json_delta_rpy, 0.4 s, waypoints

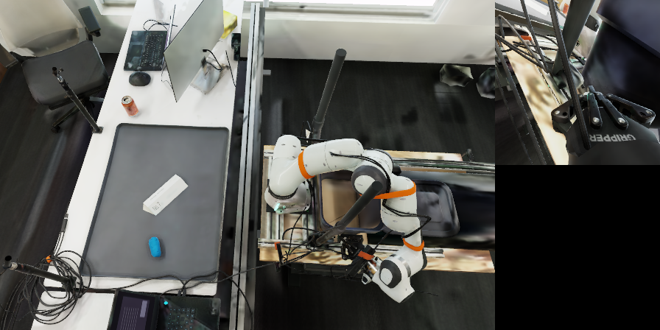R 278 -199 53, -56 72 -41, 58 69 42, 0. Camera -118 -581 1463, -3 46 -89, 100 6 0

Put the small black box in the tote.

{"arm": {"position": {"x": 39.8, "y": 4.4, "z": -10.0}, "rotation": {"roll": -0.9, "pitch": -0.1, "yaw": -1.9}, "grip": 0.00}}
